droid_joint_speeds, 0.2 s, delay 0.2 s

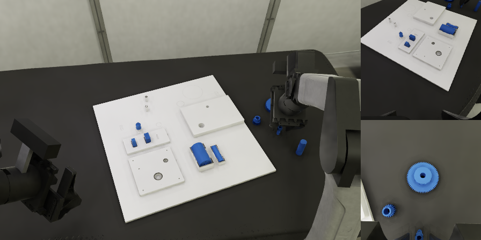R joints -14 106 69 -20 0 0, 403 -355 31, 51 -13 -85, -25 -97 0, 31. L joints 0 59 43 -36 35 35, 245 172 123, 50 -57 -65, -75 -67 2, 73. Camera -121 -5 711, 66 -10 -75, -16 -99 -1

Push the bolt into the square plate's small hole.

[-0.01, 0.00, 0.00, -0.01, 0.00, 0.00, 0.58, 0.00, 0.00, 0.00, 0.00, 0.00, 0.00, 0.01]
